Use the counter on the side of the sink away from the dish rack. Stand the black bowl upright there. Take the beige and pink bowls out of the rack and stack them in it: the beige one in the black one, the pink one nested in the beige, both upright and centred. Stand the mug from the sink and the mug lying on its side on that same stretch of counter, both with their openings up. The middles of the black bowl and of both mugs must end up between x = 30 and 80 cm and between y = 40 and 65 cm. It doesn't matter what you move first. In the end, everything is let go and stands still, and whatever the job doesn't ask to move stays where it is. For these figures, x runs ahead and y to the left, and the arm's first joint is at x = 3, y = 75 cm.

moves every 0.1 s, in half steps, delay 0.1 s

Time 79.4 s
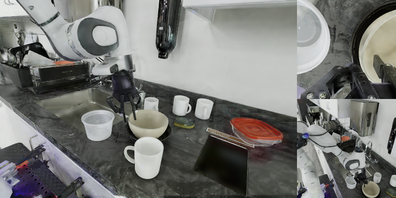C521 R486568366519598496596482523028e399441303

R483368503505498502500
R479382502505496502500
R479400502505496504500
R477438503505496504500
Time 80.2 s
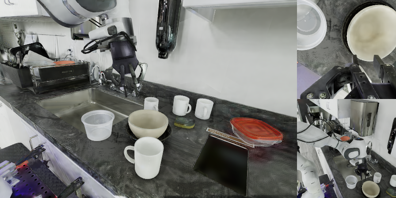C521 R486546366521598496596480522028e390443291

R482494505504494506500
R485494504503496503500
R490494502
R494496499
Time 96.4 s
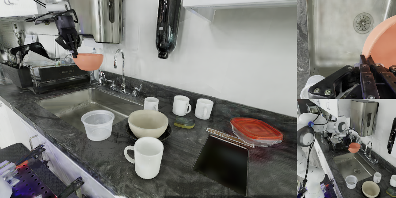C521 R414527428516598510547483587003e400441303

R571524420509522500497
R570524422509522500497
R569524424509522500497
R569524424508522497497
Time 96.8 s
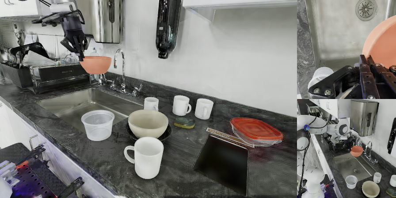C521 R425528418517598508557483581003e400442295

R570524422508524497497
R566524425508522497497
R567526423507522499497
R567526423507522499497
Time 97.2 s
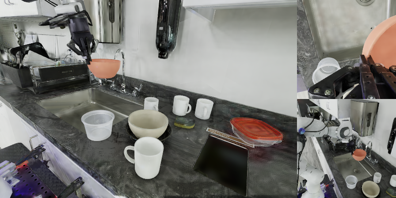C521 R438530408518598506567483573003e400443289

R565526424507522499497
R565526424507522499497
R564526426507524499497
R561526427507522499497
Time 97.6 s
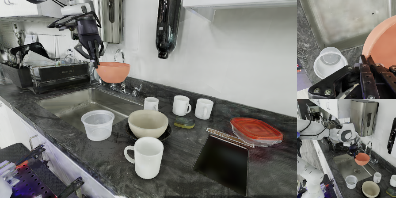C521 R448531400518598504574484565003e399444284

R561526427507522499497
R561526427506522496497
R560526430506522496497
R560528430506522496497
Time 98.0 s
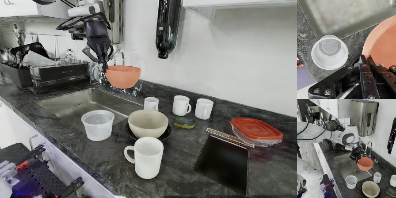C521 R460533390518598502581484556003e397445281

R559530432507522499497
R558530434507522499497
R558536438508522497497
R557542440506520496497
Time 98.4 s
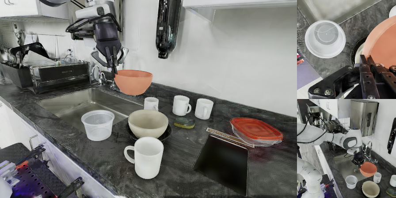C521 R471535380518598500588484546003e396446280

R554548443506520496497
R548566451506518496497
R545582459505516498497
R538592464503514497497
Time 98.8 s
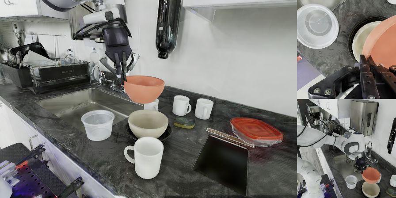C521 R480539371518598499592484536003e395446280

R526604476503510497497
R513606486502506496497
R503602493
R497588497
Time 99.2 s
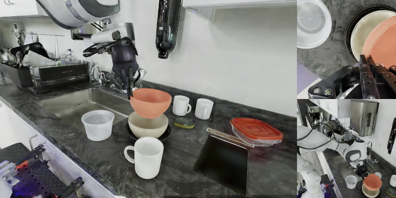C521 R486552366517598498594484531003e398444286

R494574499
R491562500504500495497
R491554500506500496497
R488548501506500496497
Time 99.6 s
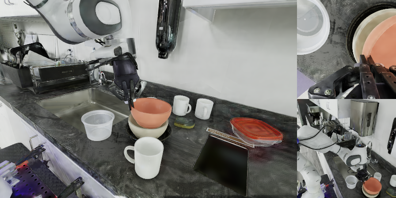C521 R487559366517598497594484530003e400443291

R487544501505500498497
R485536500
R485534500
R484534502505500498497
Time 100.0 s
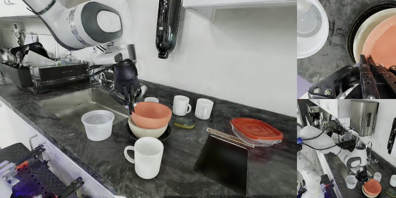C521 R487563366518598497594484530003e402442294

R484536502506500496497
R482534501505500498497
R482530501505498498497
R482524501505498498497
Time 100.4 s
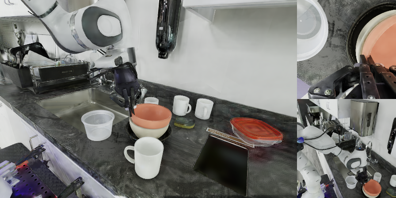C521 R487565366518598497594484530003e403442295

R482520501505498498497
R482518501505498498497
R482518501505498498497
R482516501505500498497
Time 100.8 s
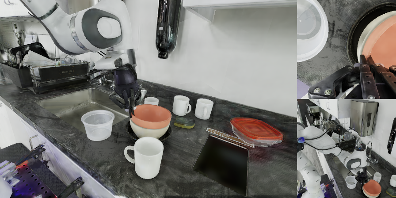C521 R487567366518598497594483530003e403442296

R486510502
R490502502
R490502502
R490502502
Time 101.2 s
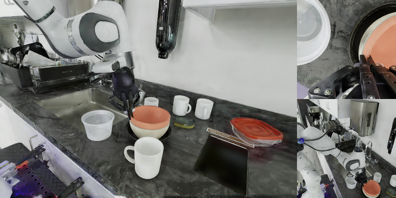C521 R486568366519598499594482530003e403442295

R490502502
R493502501
R496500500
hold
